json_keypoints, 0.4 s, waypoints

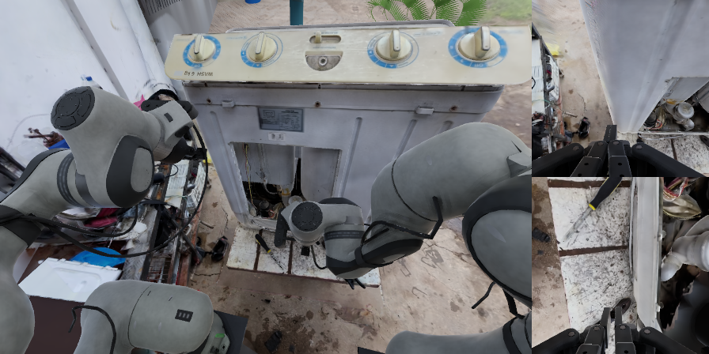R 355 -1 219, 32 1 -95, 95 0 32, 8. L 371 320 574, 58 0 -81, 1 -100 1, 0. Camera -33 -13 1003, 63 22 -75, 22 -97 -9
{"right": {"points": [316.0, -2.4, 332.7, 341.5, -1.3, 214.6, 368.2, -1.2, 223.7]}, "left": {"points": [301.3, 319.7, 671.3, 371.0, 309.7, 573.6, 370.8, 329.7, 573.5]}}

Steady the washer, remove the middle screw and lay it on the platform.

{"right": {"points": [319.5, -0.4, 199.2, 350.5, 0.3, 82.8, 369.3, 0.4, 89.6]}, "left": {"points": [301.3, 319.7, 671.3, 371.0, 309.5, 573.6, 370.8, 329.9, 573.5]}}
